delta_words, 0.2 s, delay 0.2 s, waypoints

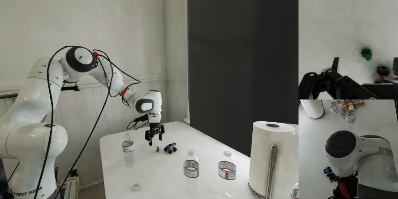R 12 456 874, -3 100 3, 74 0 67, 87. Camera 521, -1 19 98, 100 6 0

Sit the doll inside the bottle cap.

R right 10 down 21 away 5 tipnear 2 ccw 1 tipright 2 open 1
